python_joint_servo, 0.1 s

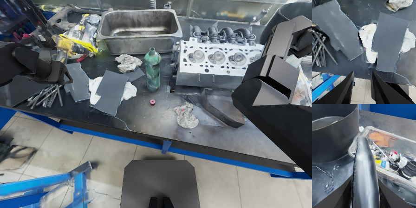R joints -53 11 -29 -52 33 -48 56, 644 -585 203, 13 -81 -58, -99 -16 1, 36. L joints 74 -73 -91 115 87 40 -53, 518 367 180, 38 0 -93, -6 -100 -3, 34. Torso joints 13. Base. Camera 219 24 515, 50 0 -87, 0 -100 -1
right.servo_j([-0.917, 0.185, -0.514, -0.912, 0.582, -0.841, 0.970])
right.gripper.move(0.036)
left.servo_j([1.290, -1.268, -1.590, 2.013, 1.517, 0.694, -0.921])
left.gripper.move(0.034)
torso.move(0.013)
base.move(0.000, 0.000, 0.000)

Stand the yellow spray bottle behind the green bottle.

right.servo_j([-0.931, 0.190, -0.503, -0.940, 0.623, -0.824, 1.031])
right.gripper.move(0.000)
left.servo_j([1.240, -1.306, -1.553, 1.969, 1.621, 0.805, -0.797])
left.gripper.move(0.029)
